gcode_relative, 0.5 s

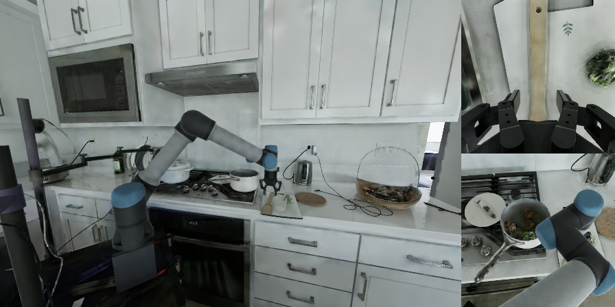R 730 -55 57, 0 0 -100, 63 -78 0, 49. Camera 64 -729 465, 49 86 -16, 87 -50 -1

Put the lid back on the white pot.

G91 G1 X0.4 Y49.1 Z137.8 A0.0 B0.2 C11.1 S49.6
